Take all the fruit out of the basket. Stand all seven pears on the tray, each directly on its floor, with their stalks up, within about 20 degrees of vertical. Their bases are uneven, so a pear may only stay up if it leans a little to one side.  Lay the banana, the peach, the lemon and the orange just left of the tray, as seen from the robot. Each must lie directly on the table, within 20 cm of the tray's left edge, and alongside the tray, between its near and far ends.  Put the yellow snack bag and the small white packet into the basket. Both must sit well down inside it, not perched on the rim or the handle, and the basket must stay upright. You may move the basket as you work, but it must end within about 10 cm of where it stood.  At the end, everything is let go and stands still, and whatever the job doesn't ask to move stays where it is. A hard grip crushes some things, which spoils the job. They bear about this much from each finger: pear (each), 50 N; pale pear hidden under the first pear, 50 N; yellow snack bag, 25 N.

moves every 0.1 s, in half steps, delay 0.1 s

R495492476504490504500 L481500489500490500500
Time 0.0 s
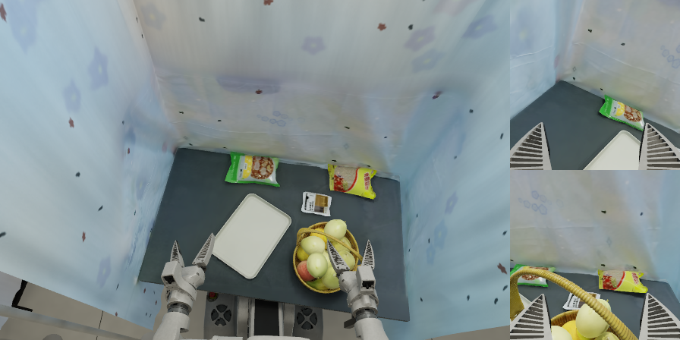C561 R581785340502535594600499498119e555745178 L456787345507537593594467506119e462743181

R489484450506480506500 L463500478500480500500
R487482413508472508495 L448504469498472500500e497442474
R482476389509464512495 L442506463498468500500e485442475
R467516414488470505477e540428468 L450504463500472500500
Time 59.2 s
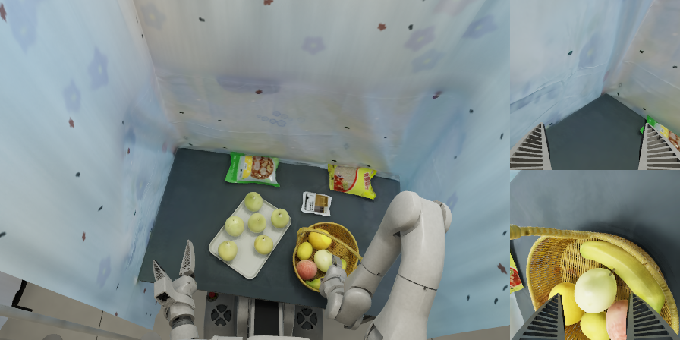C561 R571822328510584553458552425083e602684319 L438787334475537589586466538119e456730175

R496500504
R494500504
R496500504
R496500504
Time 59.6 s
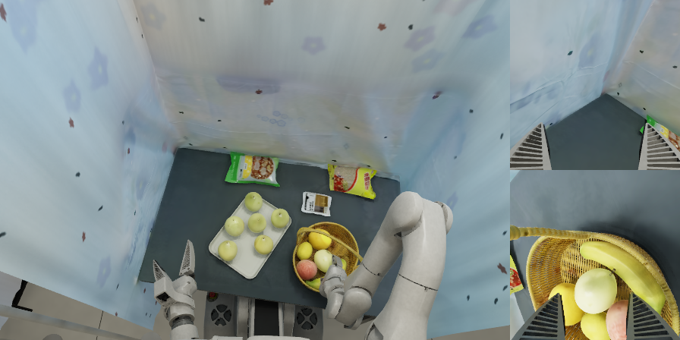C561 R571822328510584553458552426083e603684318 L438787334475537589586466538119e456730175

hold
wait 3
R503520510502504504500
R507538520504510508500
R511544519502510508500
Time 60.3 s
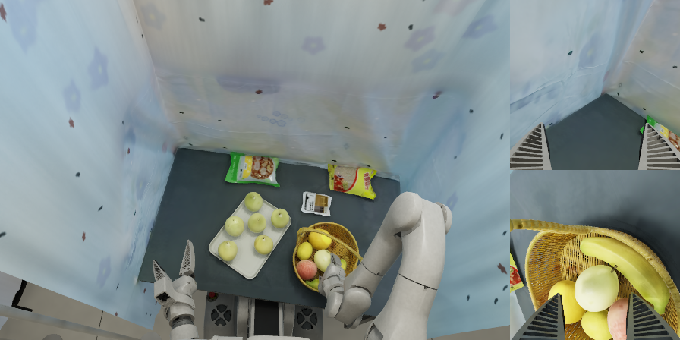C561 R571824330509583555456553427083e604687318 L438787334475537589586466538119e456730175

R507540518502506506500
R503536520e526538493
R503534520e526536491
R501528516
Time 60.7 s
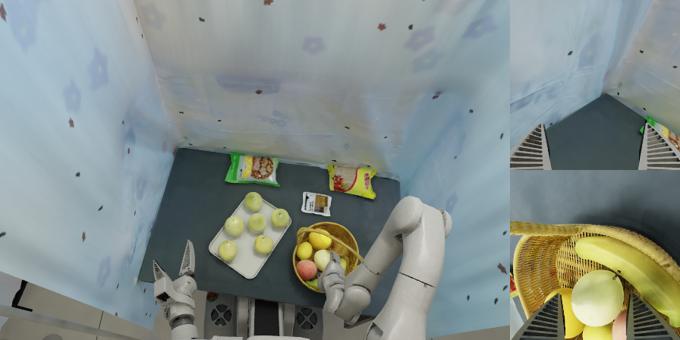C561 R572832335508583556452553430083e608694318 L438787334475537589586466538119e456730175

R499522514
R498514506498500500493
R500506500498500500493e510508493
R502502498500502500487e512506493
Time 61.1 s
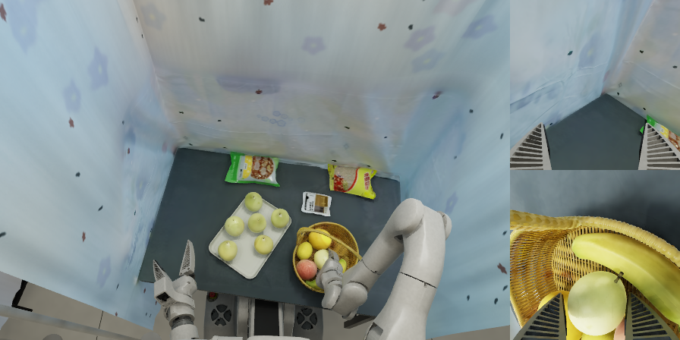C561 R571835337508583555452552429077e609697318 L438787334475537589586466538119e456730175

R502500498500502500487
R500500500500500500487
R500500500500500500493
R500500500500500500493
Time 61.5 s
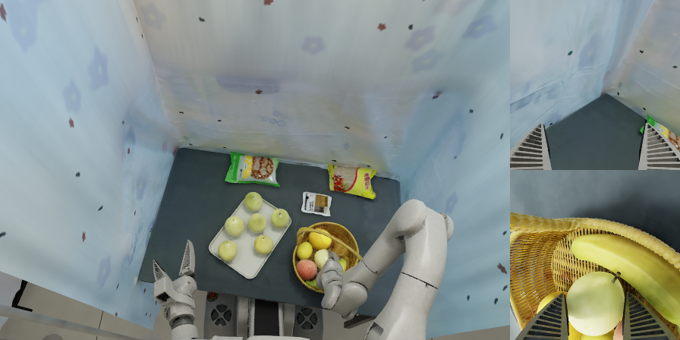C561 R572835337509583555452552430073e610698317 L438787334475537589586466538119e456730175

R504492496500502500493
R506484492
R511466483496512504490
R515452479492524506490e548462457
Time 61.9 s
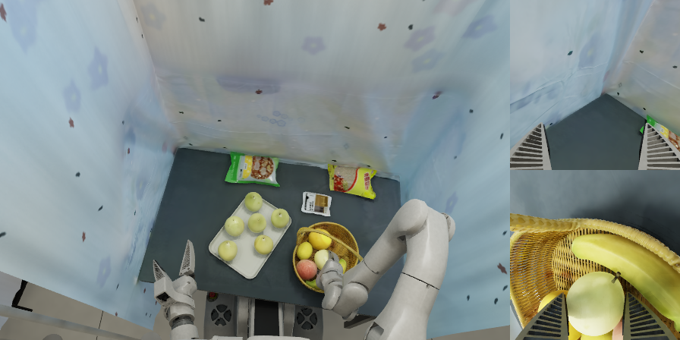C561 R572833336509583554450551430073e611696316 L438787334475537589586466538119e456730175

R509438482489540513490e557454445
R503432482485550517490
R476438497485554523490
R452446508487556527490
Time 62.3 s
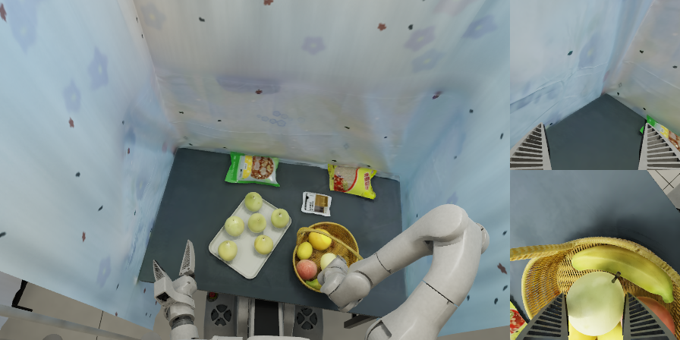C561 R573823330515590541427538443073e620687307 L438787334475537589586466538119e456730175

R433462518487556529490
R417472522488556531490
R405482523488556533490
R399492521486556535490
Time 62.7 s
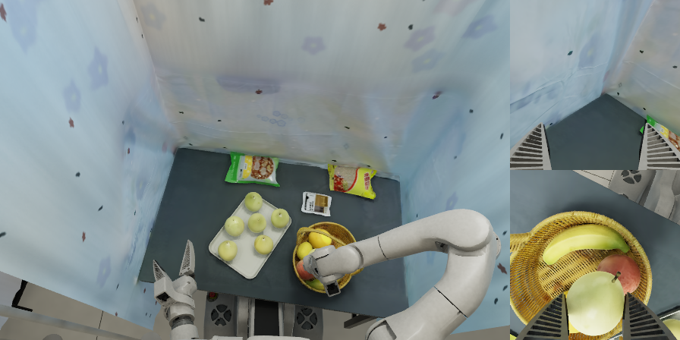C561 R557815332509596526404515475073e622687305 L438787334475537589586466538119e456730175

R393498522486556535490
R389500522486556535490
R391504520486554535490
R395506519486554535490
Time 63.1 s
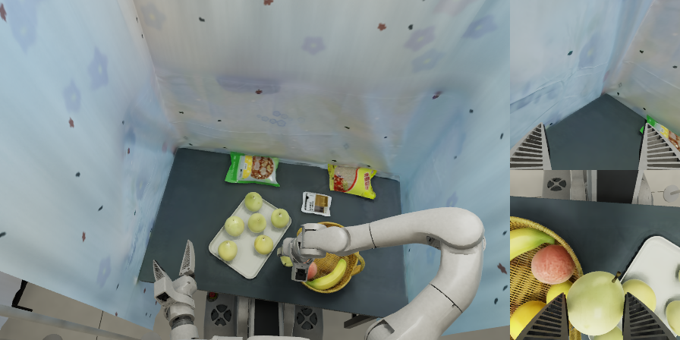C561 R534813337491598516402488514073e619696309 L438787334475537589586466538119e456730175

R405508515488556535490
R413510513490556535490
R426510504490556535490
R434512499488556535490e501598490
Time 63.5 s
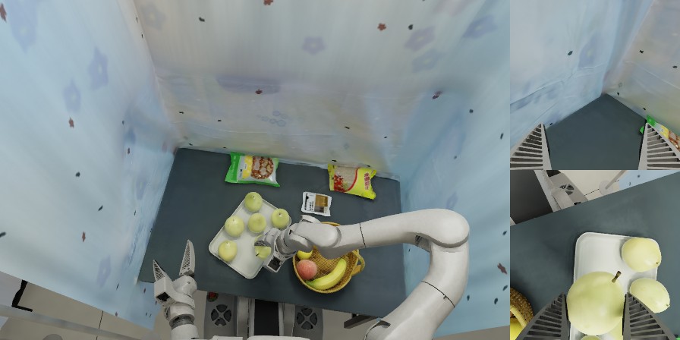C561 R513812341471594517421466552073e617709312 L438787334475537589586466538119e456730175

R448514493490556533490e503610480
R461522484490558533490
R475526475490558531490
R485528473490556531490
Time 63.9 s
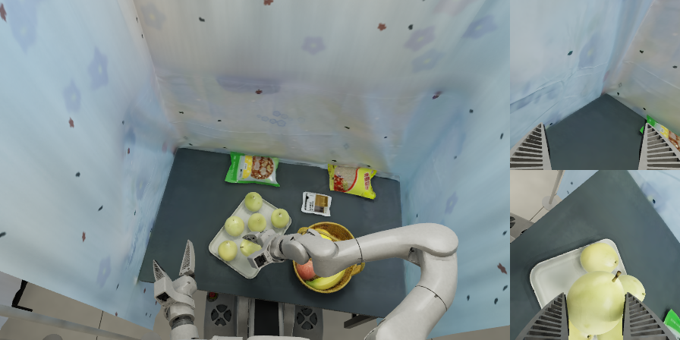C561 R500812344456585529459453578073e617730308 L438787334475537589586466538119e456730175

R496532464489552529490
R506536456489552529490
R507542450487550529490
R505550444485550529490e480600387
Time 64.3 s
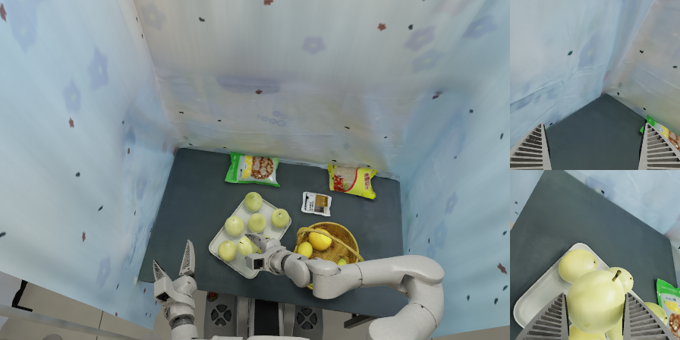C561 R498812343451574546504450586073e614756292 L438787334475537589586466538119e456730175

R502556454487550529490e480584377
R500556468492556532490e483576357
R496574458487538525490
R494574466491520514490
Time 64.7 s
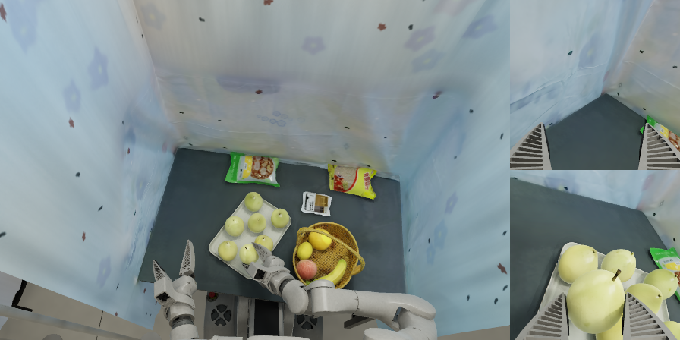C561 R499821338455567559543458580073e611772269 L438787334475537589586466538119e456730175

R501542488496508506490
R500514492
hold
hold
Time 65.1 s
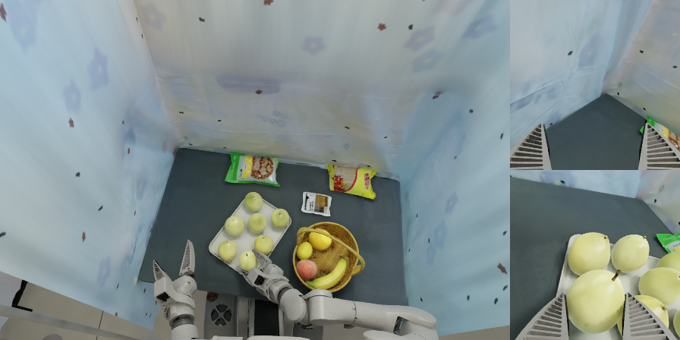C561 R499829336456567560550463578073e612773262 L438787334475537589586466538119e456730175

hold
R500512498
R502524496498500500490
R504524494
R502516498
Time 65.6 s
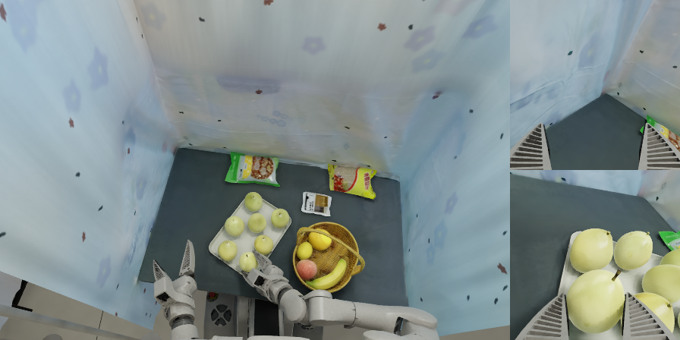C561 R499831335456567559550463578073e612773261 L438787334475537589586466538119e456730175

R502514498
R500512500
R500508500498500500515
R500502500498500500515
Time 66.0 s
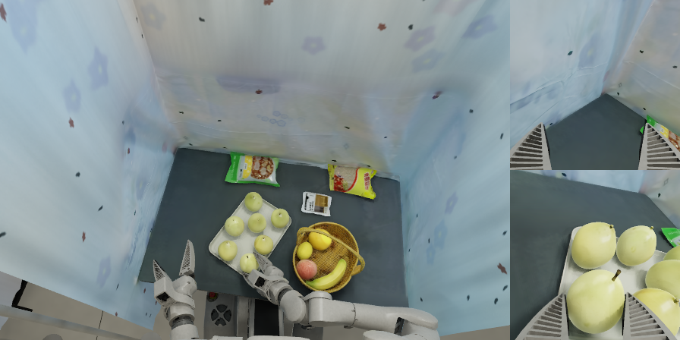C561 R500834335456568559550464579074e613773261 L438787334475537589586466538119e456730175

R498498500500500500511
hold
Re503496510
Re503496510
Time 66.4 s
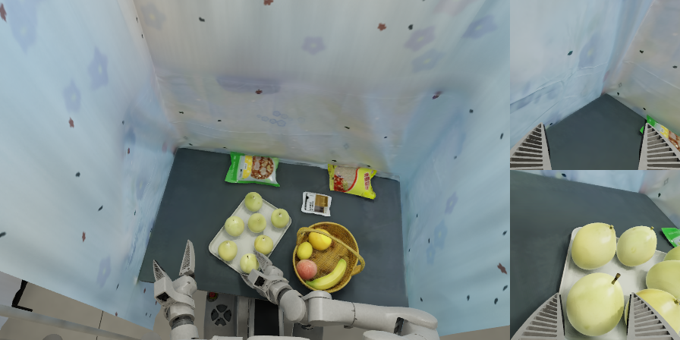C561 R499834335456568559550464579085e613773261 L438787334475537589586466538119e456730175

hold
hold
hold
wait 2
R494482494
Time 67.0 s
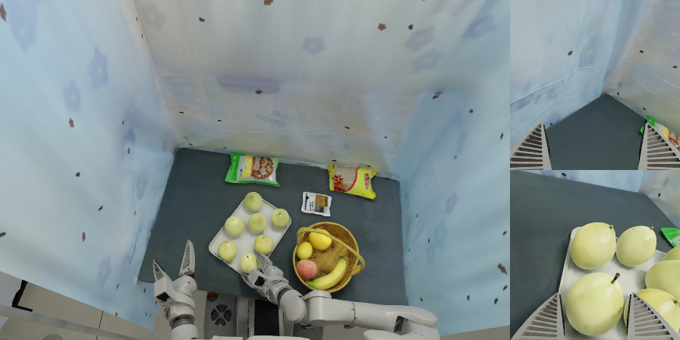C561 R500834335456568559550464579085e613773262 L438787334475537589586466538119e456730175

R489464491
R491444490498508502500 L530506508502512508500e446512507
R499440484496514502500 L561512517503524518500e431522512
R529458482494530506500 L598514527507536526500
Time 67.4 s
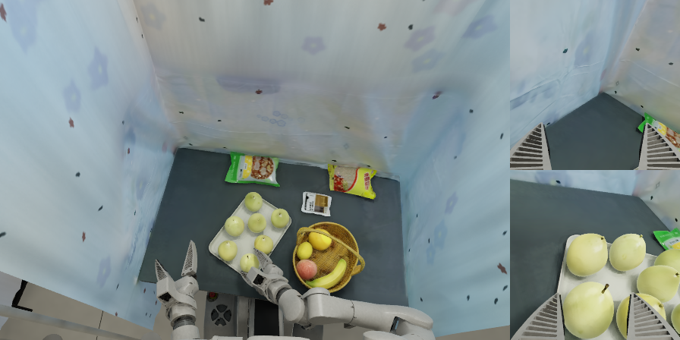C561 R500826335459568561554464576085e608776260 L442788335478536591589470534119e451731176

R559478487490546509500 L618516532510542530500
R585502478487552511500e417532328 L628518529510548532500
R596518463487552515500 L630516527510550532500
R606514458491548516500 L629516517512552533500
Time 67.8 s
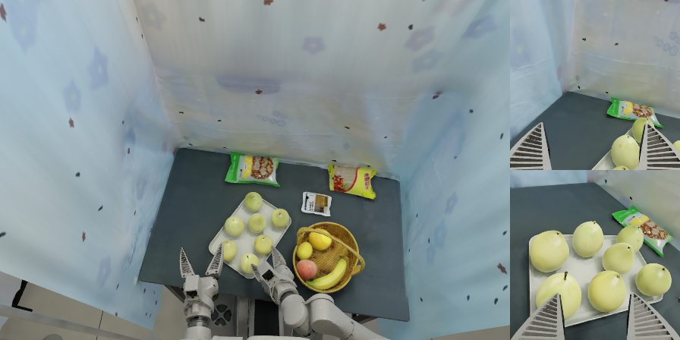C561 R515820337476568569578471555085e595782238 L465792340500528596599490503119e439739181

R612502458495546516500e525448359 L629518507510554534500
R614494454499540516500e535426358 L624516498510556534492
R605492444499536518500 L616516490510558534492
R605490440499534516500 L611516482508558534494
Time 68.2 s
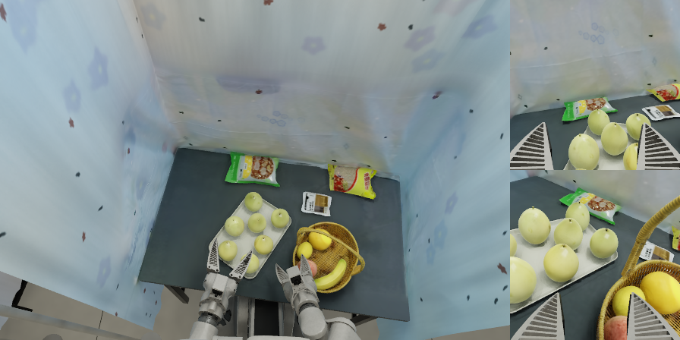C561 R539818332492566575594481527085e599771211 L491795341531525592593514465112e426746191

R605488440501532516500e527370370 L609516476508558534500e439524563
R599486437503528516500e507354371 L607514474508556534495
R594490427499528516500 L605512477508554534500
R599488431499530516500 L611514480508554538495
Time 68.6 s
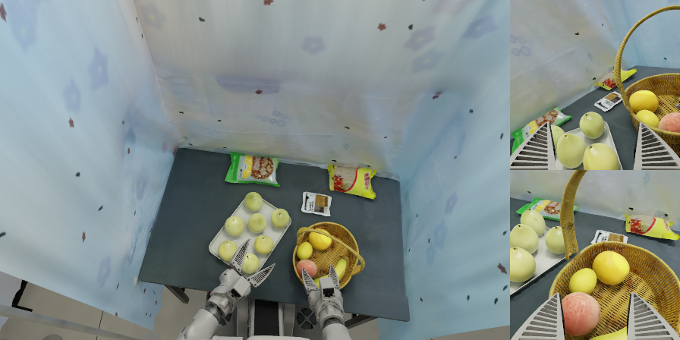C561 R561813324502562578600492504085e605746188 L514799335559532574565536433105e414752205

R607484436501530516500 L612518488510552542500
R615488438503532514500 L602516505510540544494
R617490438501534514500 L593516521510530544500
R623488448501536514500e422410456 L578508540512518537495
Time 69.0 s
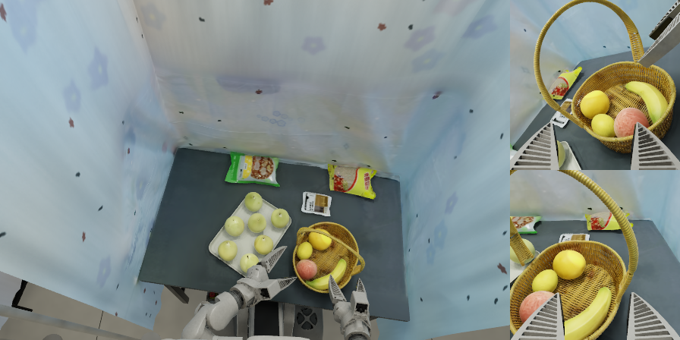C561 R583808314512560579598503483085e600720174 L538806328569550552525551418097e413768231

R628484455503536512500e412438465 L569504551514510533500
R627496475502536506500 L569510553512504533494
R618506494502536502500 L571512554510502534500
R579512516502528498500e468582502 L583522560510502536500
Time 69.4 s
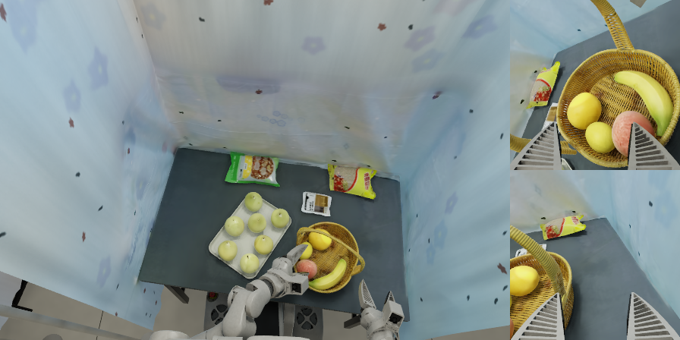C561 R608807307527560575591511459085e588712168 L552812333558564550503560420089e434782260

R545518526500518496500e474594509 L593532563510502540500
R519512519500508498500 L573532558508502530500
R505502510 L551528549505502516500
L523516527502500508500
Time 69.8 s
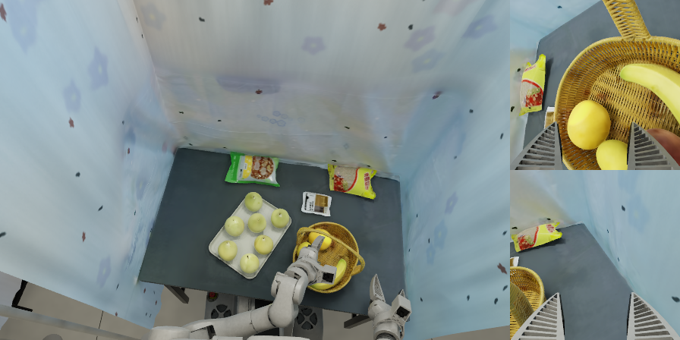C561 R617809311536559572586510449085e584725169 L566821344542574553487563423088e459784277

R498504498 L511502509
R498504498 L502496504
R498504498
hold
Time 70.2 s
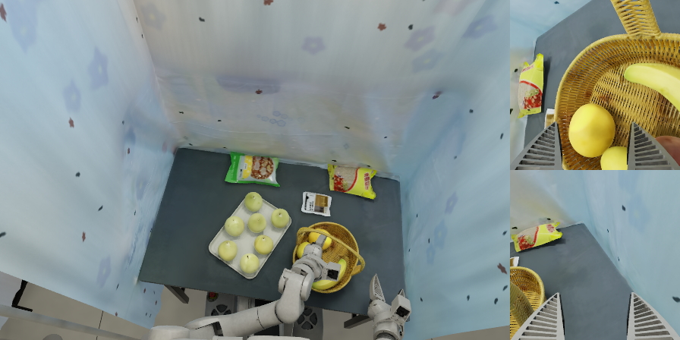C561 R616809311536559572586509449085e584725170 L569822346540574553485563423088e463783279

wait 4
L501516516502502500500
L502532532
L500538532
L499534528
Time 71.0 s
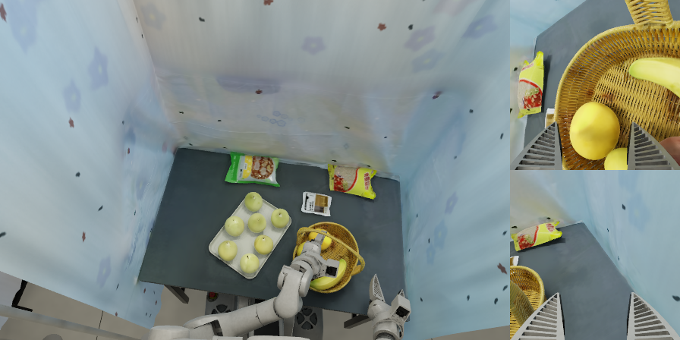C561 R616809311536560572586509449085e584725170 L569826350541574554485563424088e462783280

L499532526
L499532524
L499528520
L499524516
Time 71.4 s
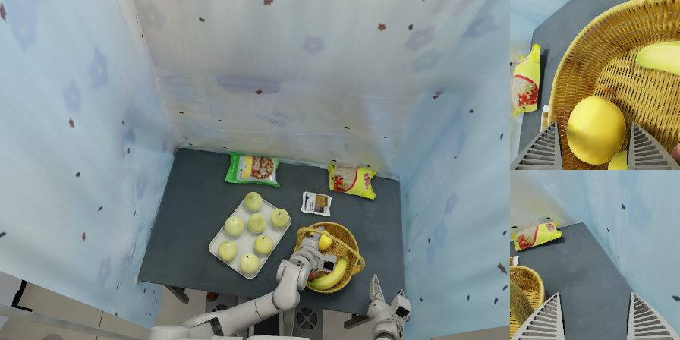C561 R616809311536560572586509449085e584725170 L568832356541574554485564424088e461783281

L500514508500502502495
L500506500500502502495
L502500498500502500490
L504500498500502500490
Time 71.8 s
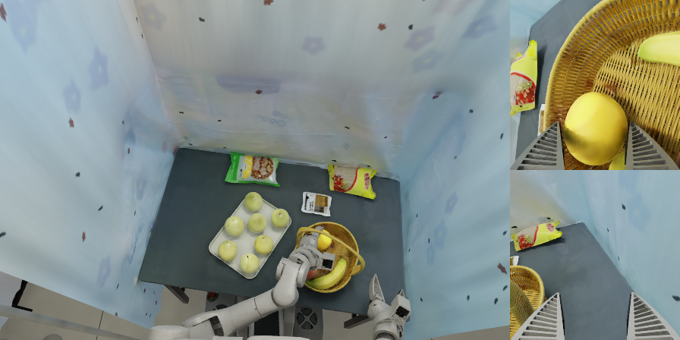C561 R616809311536560572586509449085e584725170 L568834358540574554484563424080e460782281

L502500498500502500490
L502502498500502500490
L502502498500500500490
L502500498500500500495
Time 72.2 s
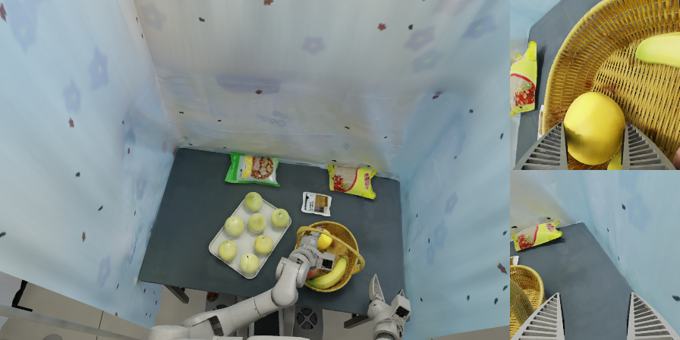C561 R616809311536560572586509449085e584725170 L568834358540574554484564425072e460782281

L502500498500500500495
L504492494500500500495
L505484490500500500505
L505466480498500496500
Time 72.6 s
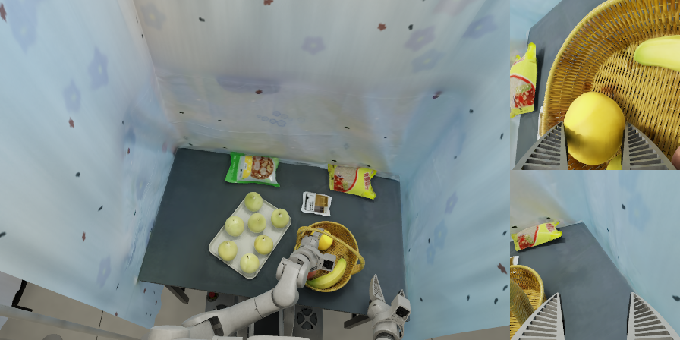C561 R616809311536560572586509449085e584725170 L569833357541574553483563425072e460782281

L503452474496500494500
L488438455489500489500e474498507
L475430437481500481500e456500502
L452428428473502473500
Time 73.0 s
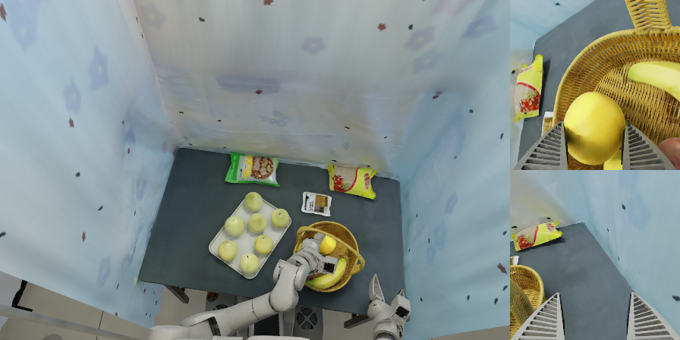C561 R616809311536560572586509449085e584725170 L568822349546574548487560421073e457782281

L440434419468502470500
L420444428466498468500
L409452439466494466500e371484437
L395468479472482469500e378476420
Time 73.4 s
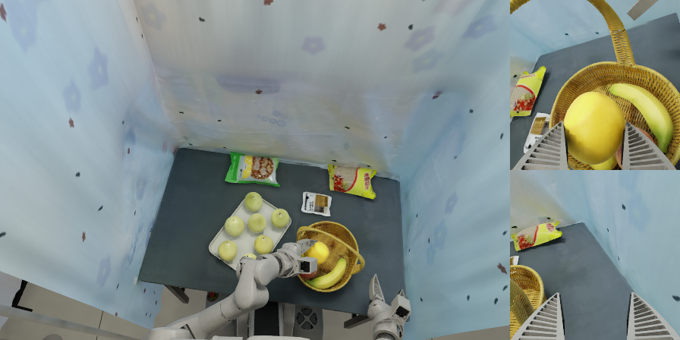C561 R616809311536560572586509449085e584725170 L556807335564570532499542409073e440782273

L383482520479472475500
L394496542483468481500
L409504553489466485500e466488430
L416504570493464488500e478490457
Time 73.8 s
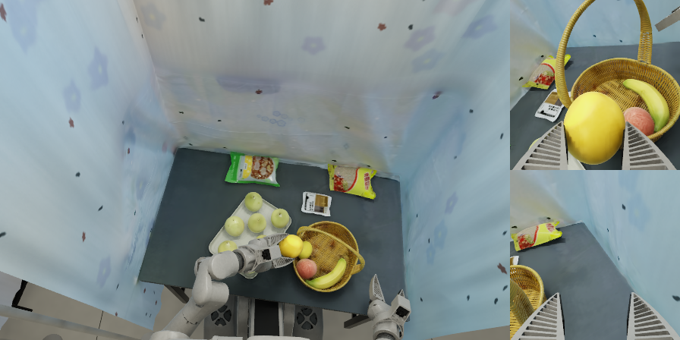C561 R616809311536560572586509449085e584725170 L534802342569562537524528407072e424779257

L412512581494462492500
L414512583494462494500
L414514581492464494500
L408516581492464496500
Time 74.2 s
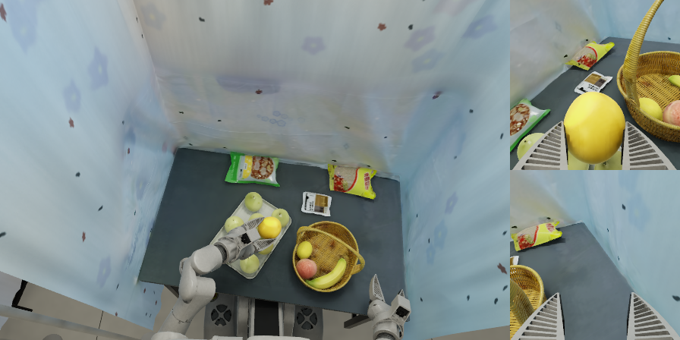C561 R616809311536560572586509449085e584725170 L516803359560560552549523416072e423779252

L404514579492464498500
L398518571490466501500e497498528
L391522566490468503500
L389528552486474509500
